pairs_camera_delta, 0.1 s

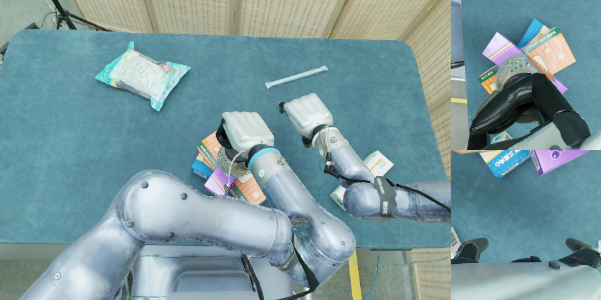R 173 -54 744, -4 35 94, -51 -81 28, 96, tips -12 75 130, -25 160 133, -25 77 86, -40 78 73, -56 70 69. L 31 -5 627, -4 34 94, -9 -94 33, 64, tips 10 82 125, 26 137 143, 32 71 98, 44 75 81, 57 70 67. Camera 822, 4 -34 -94

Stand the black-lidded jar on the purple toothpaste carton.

R: rotation rx=+0.0 ry=+0.0 rz=+0.1 grip=+6 thumb thumb_x=+0 thumb_y=+0 thumb_z=+0 index index_x=+0 index_y=+0 index_z=+0 | L: position x=-1 y=+2 z=+7 rotation rx=-0.1 ry=+0.0 rz=-0.3 grip=-46 thumb thumb_x=+0 thumb_y=+0 thumb_z=+0
